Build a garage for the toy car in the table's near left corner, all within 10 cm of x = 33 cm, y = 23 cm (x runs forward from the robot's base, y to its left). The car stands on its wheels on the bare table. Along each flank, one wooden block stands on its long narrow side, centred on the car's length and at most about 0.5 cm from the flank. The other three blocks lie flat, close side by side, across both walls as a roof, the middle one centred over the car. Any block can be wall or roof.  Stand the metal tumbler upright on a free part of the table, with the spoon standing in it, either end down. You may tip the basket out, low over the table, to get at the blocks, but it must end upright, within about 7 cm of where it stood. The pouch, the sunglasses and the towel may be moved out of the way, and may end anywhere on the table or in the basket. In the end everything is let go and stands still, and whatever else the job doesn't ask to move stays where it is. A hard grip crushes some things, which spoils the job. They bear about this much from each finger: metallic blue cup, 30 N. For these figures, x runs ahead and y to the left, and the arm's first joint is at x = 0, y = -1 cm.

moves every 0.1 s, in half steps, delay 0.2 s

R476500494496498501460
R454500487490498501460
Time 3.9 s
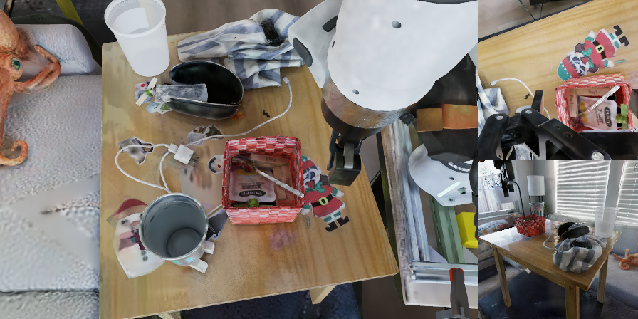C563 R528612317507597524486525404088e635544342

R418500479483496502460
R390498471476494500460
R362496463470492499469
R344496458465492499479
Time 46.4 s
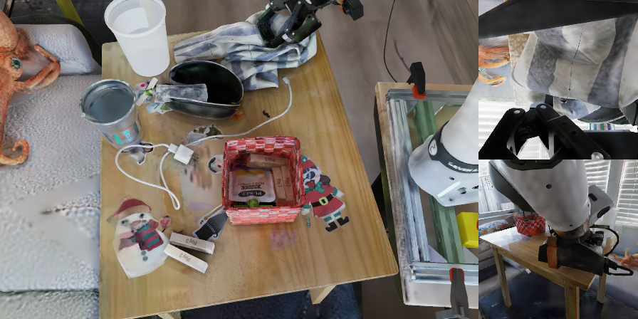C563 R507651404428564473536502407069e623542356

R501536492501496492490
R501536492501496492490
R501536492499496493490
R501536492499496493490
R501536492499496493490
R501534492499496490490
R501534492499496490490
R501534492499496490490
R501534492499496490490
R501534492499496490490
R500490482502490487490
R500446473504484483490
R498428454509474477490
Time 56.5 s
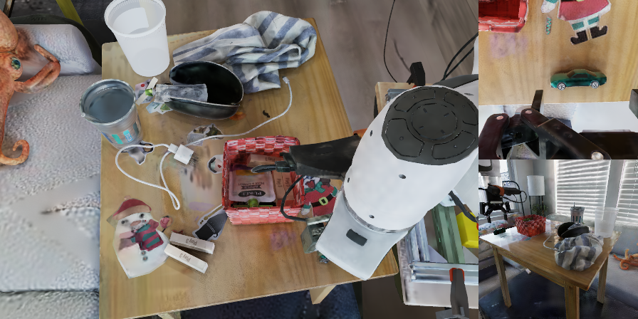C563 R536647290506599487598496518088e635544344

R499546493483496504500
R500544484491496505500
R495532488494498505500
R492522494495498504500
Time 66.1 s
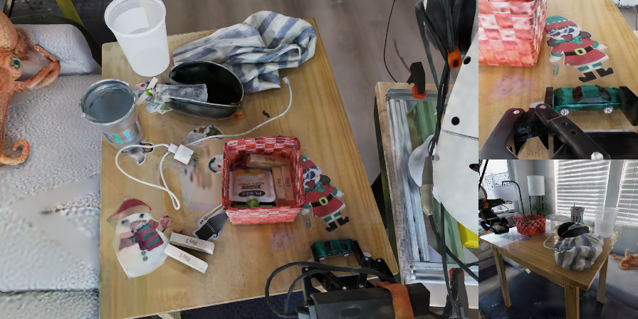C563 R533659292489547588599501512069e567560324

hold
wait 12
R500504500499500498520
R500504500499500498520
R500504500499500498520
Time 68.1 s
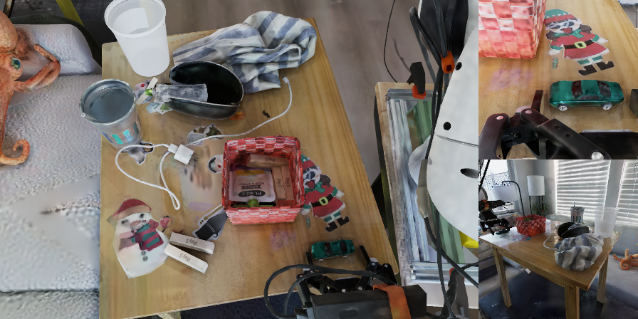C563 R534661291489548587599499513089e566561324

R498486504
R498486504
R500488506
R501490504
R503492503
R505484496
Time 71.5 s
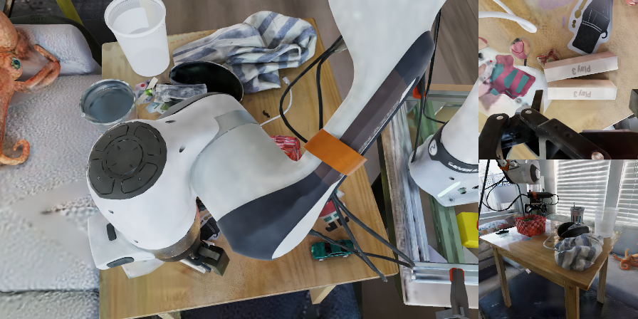C563 R471655286500600500591500459089e567555350

R495514494
R497508497
hold
R497496500
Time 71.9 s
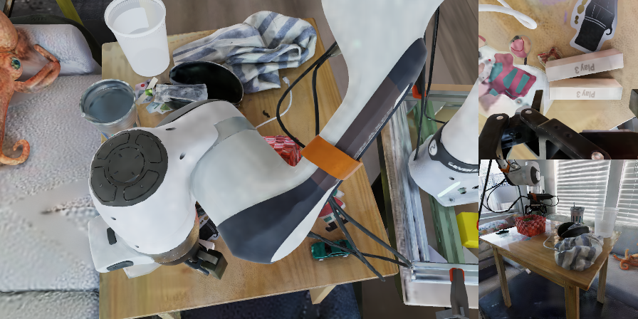C563 R471657285500600500591500458089e566556350

R498494501
R498494501
R498494501
R498494501
R498496501
hold
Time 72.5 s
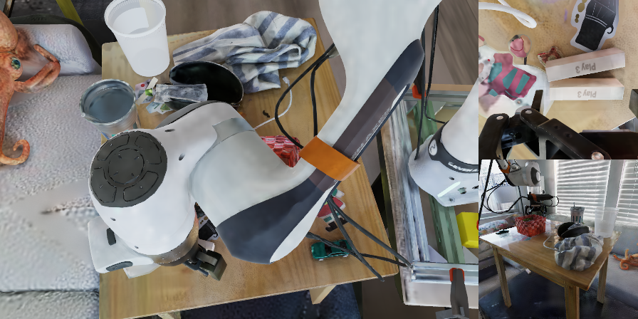C563 R470658285500600500590500457089e565556350

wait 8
R504506502
R506510500
R504516499
R504522499
R504526499
R504530499
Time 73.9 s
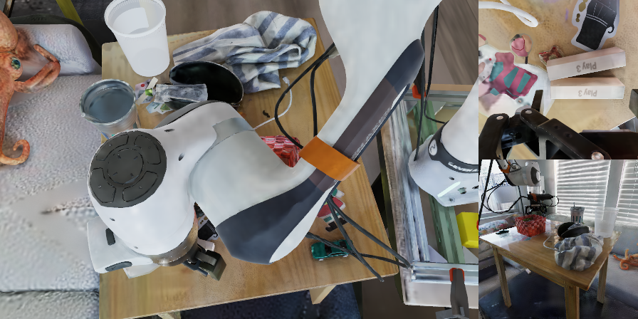C563 R470658285499600500590501457089e565556350

R500526497
R499520496
R498516494
R498512494
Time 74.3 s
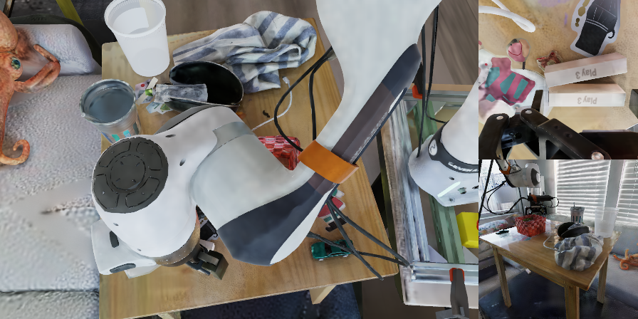C563 R471660286500600501591500458088e565557350

R496512493
R496512493
R498510494
R499508496
R500504497
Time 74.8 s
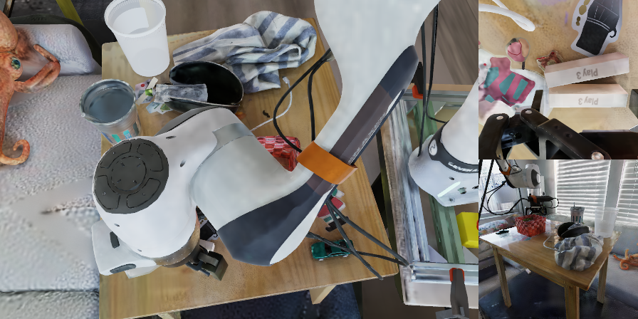C563 R471661285500600501591500458088e564557350

hold
hold
hold
hold
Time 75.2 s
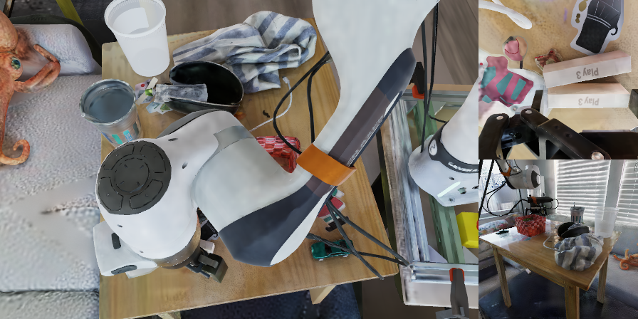C563 R471662285500600500590500457088e564557350

R501498502500502500460
R501498502500502500460
R501498502500502500460
R501498502500500500460
R501500502502500499460
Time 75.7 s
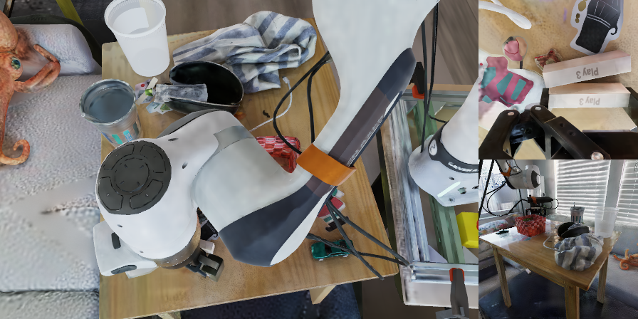C563 R471662285500600500590500457075e564557350

R501500502502500499460
R501500502502500499460
hold
hold
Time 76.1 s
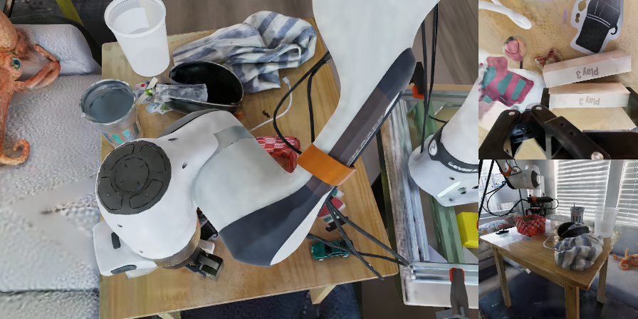C563 R471662285500600500590500457075e564557350

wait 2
R501472502
R501444502
R534422500500492500490
R569408493497482500490
R621424493499468498490
R662448500500458500490
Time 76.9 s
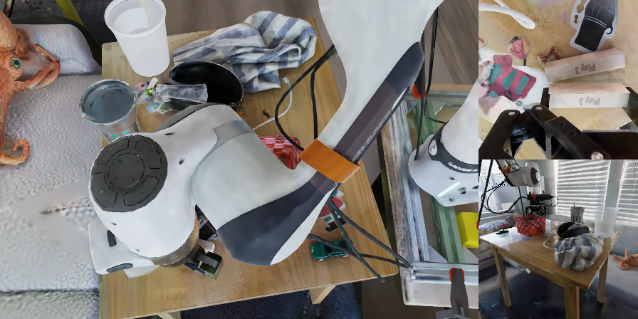C563 R472656284500600500590500457075e567555349

R686472510503452500490
R694486519504452505490
R688492527506452510490
R679492532507452515490
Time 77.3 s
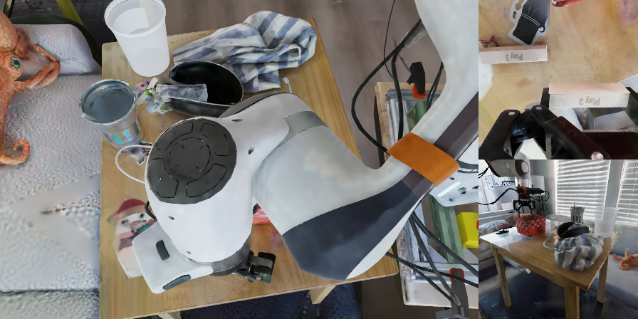C563 R493647279505600496597494476075e586546344

R664488533506456516490
R652484529505458515490
R620500525502466511490
R591518519499472508490
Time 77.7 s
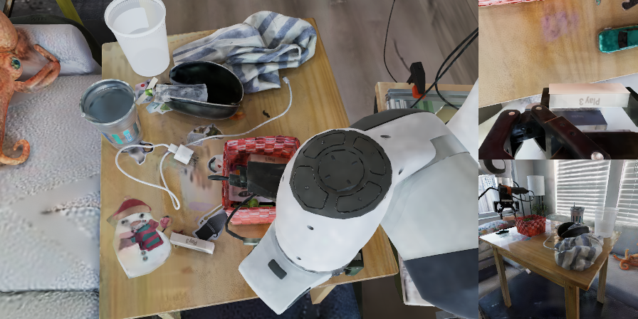C563 R520647279504600499600496498075e617543332

R551532516497482505490
R522540513496488501490
R501538507494492502490
R493536501493494501490
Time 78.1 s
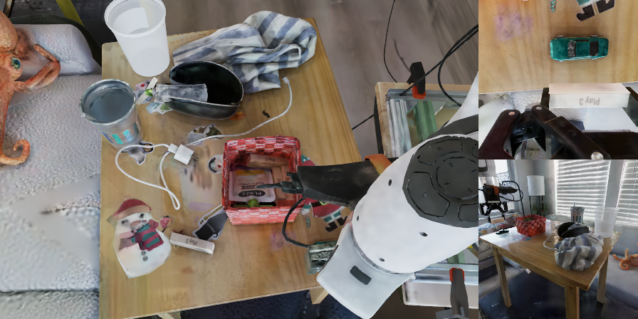C563 R535648281501600502600499510075e636547331

R492526494493494501490
R494518490493494501490
R494514487493494501490
R494510487493494501490
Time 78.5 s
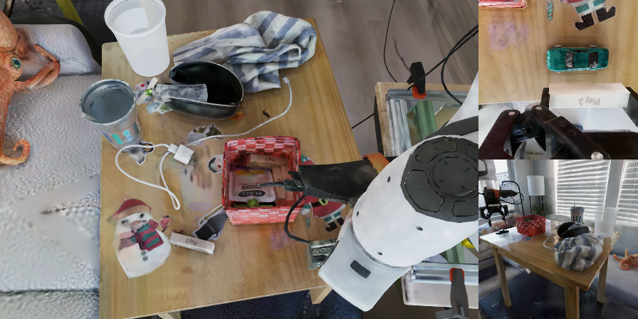C563 R535652283500600503599500510075e637547331

R494510487494494500490
R494510487494494500490
R494510490494496500490
R493508495
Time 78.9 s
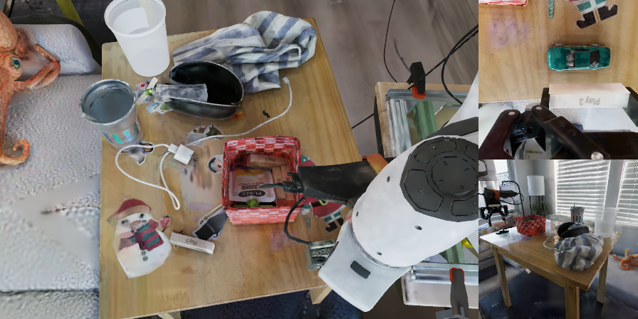C563 R535652282500600502599500511075e637547331

R494504500
R497500503
hold
hold
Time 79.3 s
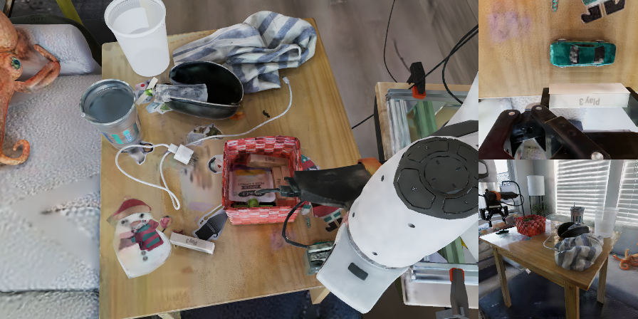C563 R535654281500600499599500513075e636547331

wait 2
R498506501
R498516504
R498526504
R500532503
R501528502
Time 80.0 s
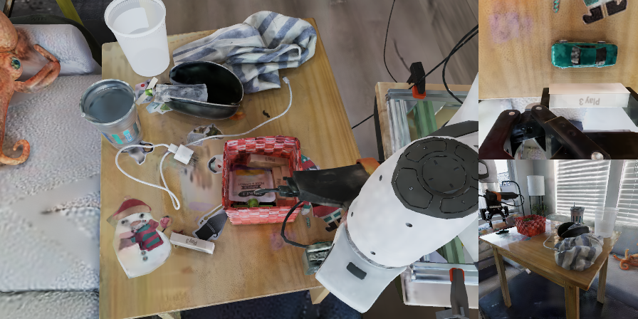C563 R534654282500600499599500513075e636546331

R500524503
R501522504
R500522506
R499522508
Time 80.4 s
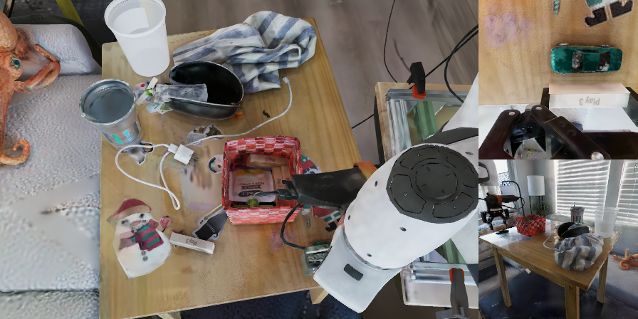C563 R534658282500600500599500513075e634546330

R499520511
R501514510
R501510507
R500506503
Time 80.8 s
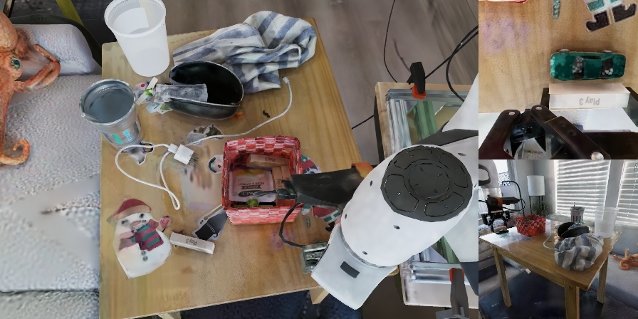C563 R534660283500600500599500512075e633546330

R500504503
R500504500
R501504502
R501504502
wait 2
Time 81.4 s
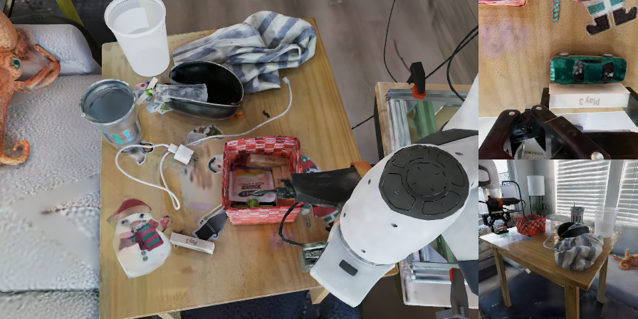C563 R534661284500600500599500512075e633546330

hold
hold
hold
R500498500500502500514
R500498500500502500514
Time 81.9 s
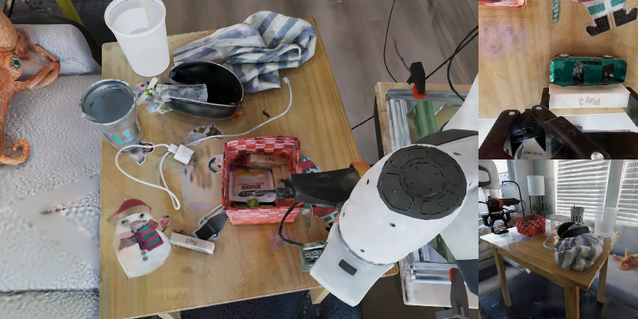C563 R534661284500600500599500512075e632546330

R500498500500502500514
R502498499500500500508
R502500499
hold
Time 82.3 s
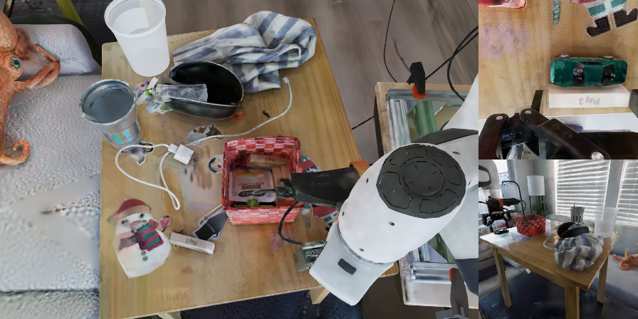C563 R534661284500600500599500512089e632546331

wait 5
R500486500
R500472500
R500446500
R501424502
R464410505510508499500
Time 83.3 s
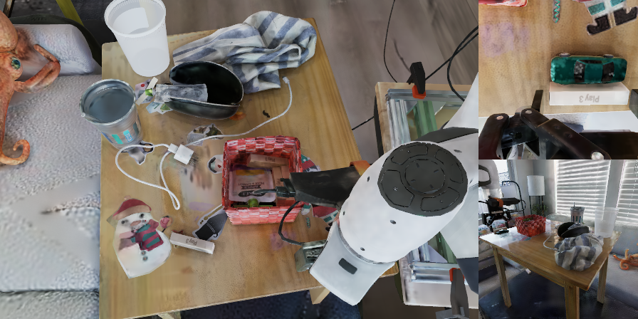C563 R534659284500600498599500512088e633546331

R427406510518516500500
R386430515526522499500
R359460514527526495500
R345486508526528490500
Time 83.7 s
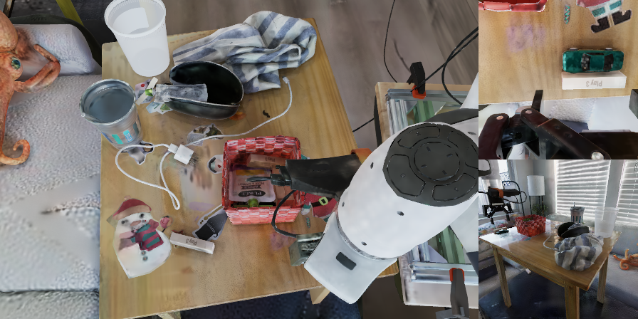C563 R529649284498600502600502509088e632546331

R338498500522528489500
R333498491516530488500
R329496487512532490500
R331498485511532488500
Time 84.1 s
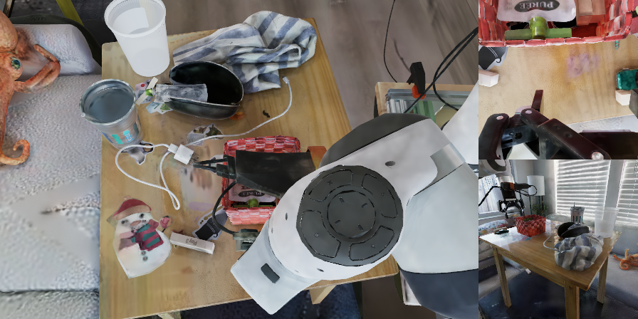C563 R508646289497598521600503498088e608544333

R338510487511534488500
R356518490512530490500
R373518491515528493500
R416526498512520495500
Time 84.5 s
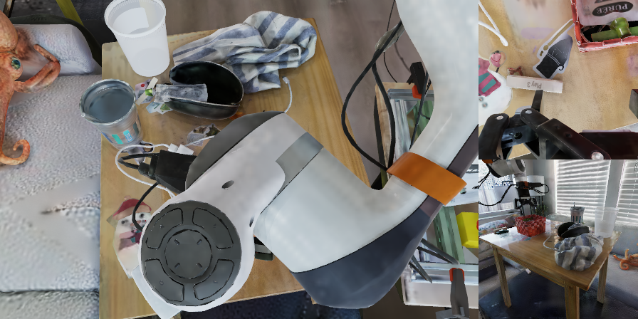C563 R485645289502596528599501487088e574551345

R451532505509516498500
R479530513507510502500
R489522520505508503500
R491512521507506505500
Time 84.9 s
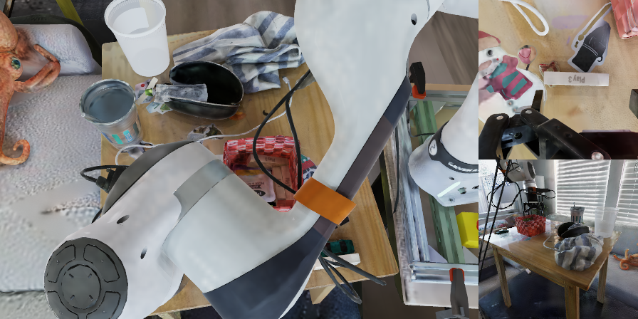C563 R474653289509595531598498479088e557564344

R493510519505506506500
R493504517504504507500
R492500515504504507500
R491494514504504507500
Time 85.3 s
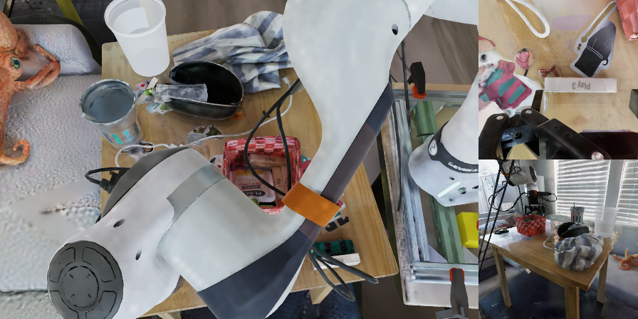C563 R474658290511594531597496478088e555565344

R491490514505504509500
R491490514505504509500
R491490514504504507500
R494490511502504506500
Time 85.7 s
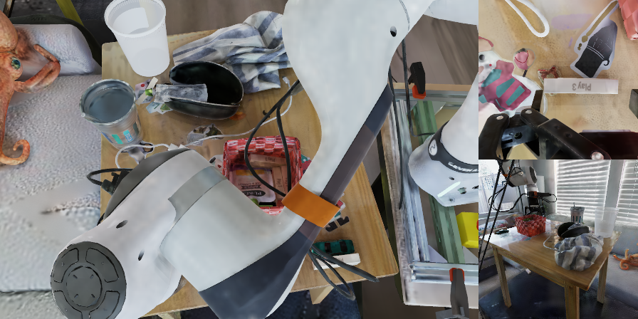C563 R474658290510594532597497478088e555565344

R497490508
R500490506
R503492503
R504494502
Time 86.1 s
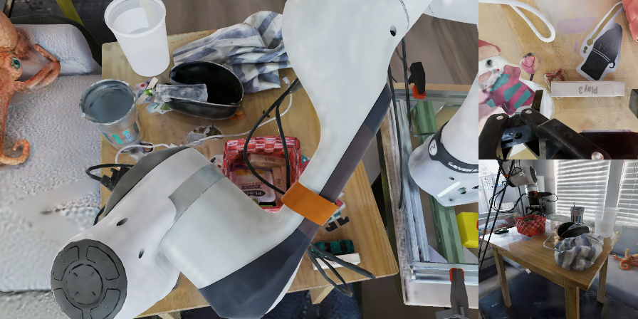C563 R472658291509594532597499476088e555565345

R503498500
hold
hold
hold
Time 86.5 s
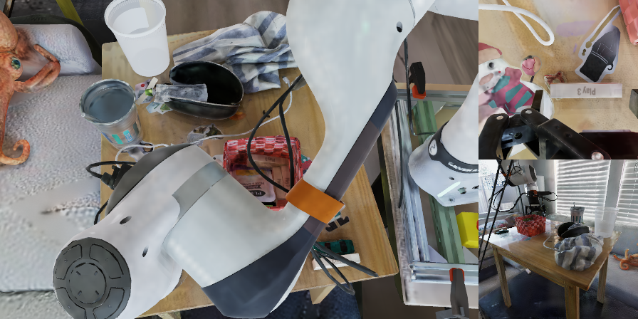C563 R473657292508594533597500476088e556564345

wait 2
R500506500
R503514500
R503512500
R503516503
R501516504
R500514506
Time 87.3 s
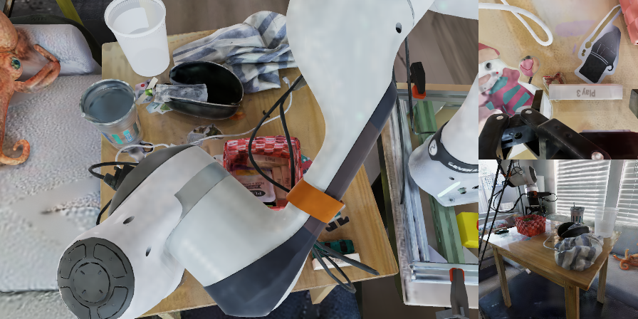C563 R473658292508594533597500476088e556564345

R500516506
R500518506
R498516504
R498512504
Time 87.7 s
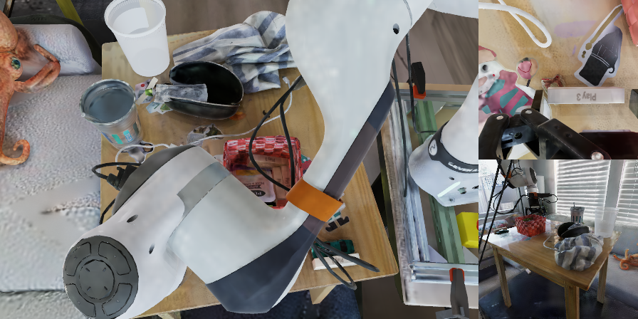C563 R474660293508594532597500476088e556564346

R497508503
R496504501
R497504500
R497504500
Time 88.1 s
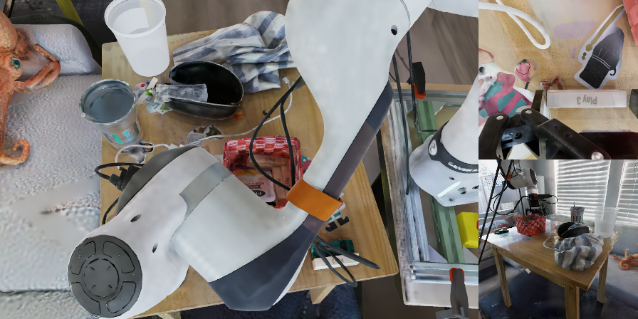C563 R474661293508594532597500476088e556564346

R497504500
R497504500
hold
hold
R499502496
R499500496
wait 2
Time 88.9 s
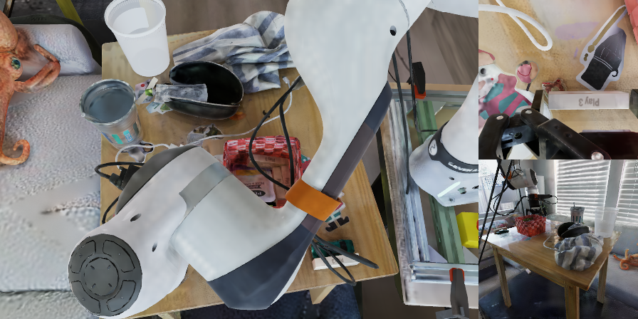C563 R474661293508594533597500476088e556564346

hold
hold
hold
R497500500500502500460
R499500498500502500460
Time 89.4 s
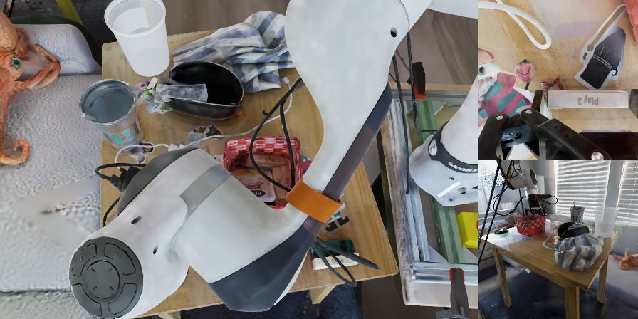C563 R474661293508594533597500476088e556564346

R499500498500502500460
R499500498502500499460
R500502500502500499460
R501500502502500499460
